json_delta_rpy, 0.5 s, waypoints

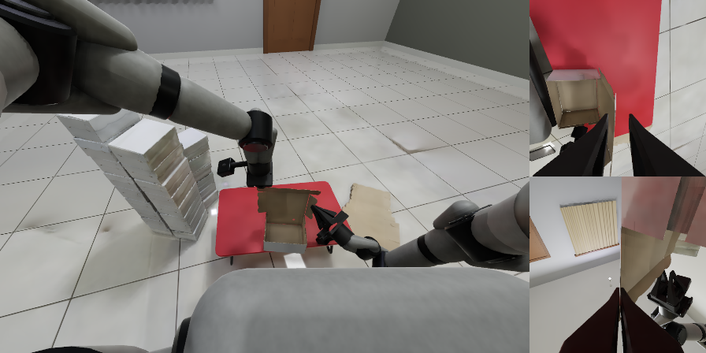R 416 -108 135, 74 65 20, -67 74 5, 1. L 442 66 230, 27 -3 -96, 96 -2 27, 22. Base. Camera 63 60 641, 70 -1 -71, -1 -100 0

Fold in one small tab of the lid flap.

{"right": {"position": {"x": -0.2, "y": 0.4, "z": -0.1}, "rotation": {"roll": -0.1, "pitch": -0.3, "yaw": 0.3}}, "left": {"position": {"x": 5.2, "y": 0.2, "z": -0.6}, "rotation": {"roll": 0.0, "pitch": -1.0, "yaw": 0.3}}}
